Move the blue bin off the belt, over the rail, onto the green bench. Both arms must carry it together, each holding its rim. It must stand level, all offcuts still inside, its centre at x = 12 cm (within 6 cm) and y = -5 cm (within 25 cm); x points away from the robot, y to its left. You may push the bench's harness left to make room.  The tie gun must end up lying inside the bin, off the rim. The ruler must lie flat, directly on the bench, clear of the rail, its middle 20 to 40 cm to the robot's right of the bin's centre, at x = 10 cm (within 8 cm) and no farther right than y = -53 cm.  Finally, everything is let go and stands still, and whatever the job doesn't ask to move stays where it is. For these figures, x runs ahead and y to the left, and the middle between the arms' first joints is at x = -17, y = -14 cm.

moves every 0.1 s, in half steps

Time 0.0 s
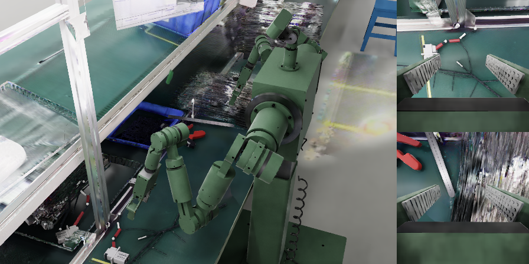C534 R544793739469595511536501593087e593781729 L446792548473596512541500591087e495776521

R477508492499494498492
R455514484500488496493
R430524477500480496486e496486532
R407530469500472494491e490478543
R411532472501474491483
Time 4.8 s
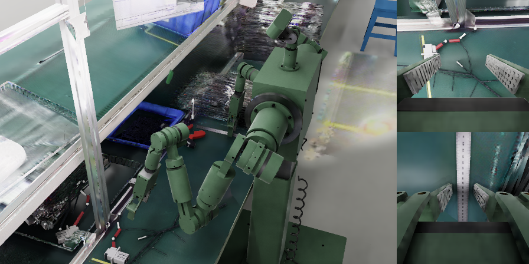C534 R541818708491599505538499592048e598780731 L446792548473596512541500591087e495776521

R500500500500500500505
hold
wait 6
R497478497 L497500525504500500500
R491454495 L497500551509498501500
R461448473501502508500 L497502581515498500489
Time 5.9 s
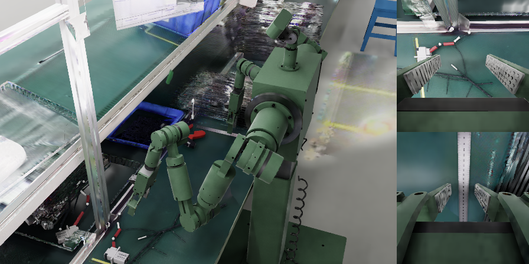C534 R539812707490599505539499592050e592779729 L445792556473595517540495591085e496777524

R434450456506504515500 L494502606519498499489
R419466445509506518505 L494502613519496499485
R407482437511508521505 L494502617522496500495
R407492437513510527506 L495504619522498500491
R409498436514512529500 L495502619522498500493
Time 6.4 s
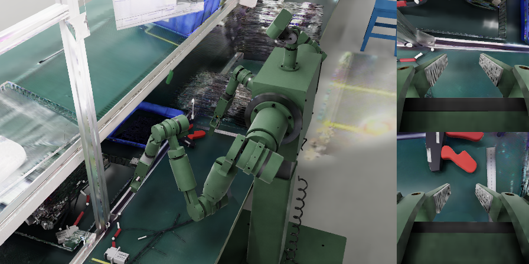C534 R516806691470594517547499588054e576775718 L443792588472589535537477590063e502777537

R416506442516512528500 L496502616522496500488
R422510446516510528500 L497504618521496498494
R443510461513508521500 L495504619521496498489
R461506473509506516500 L494502617522496500494
R481502486504502509500 L496504616522498500489
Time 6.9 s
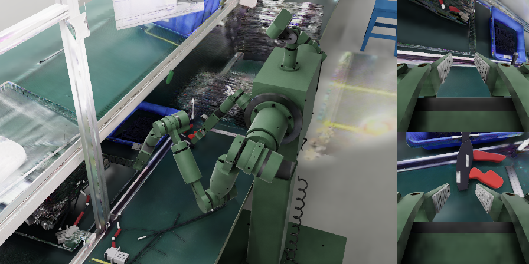C534 R499807680454583530554500584054e572773709 L441793622470580552534458584045e509777547

L498504616519498499494
L493506615519496499490
L489506617520496501494
L481518612514498498493
L470526607510500498500
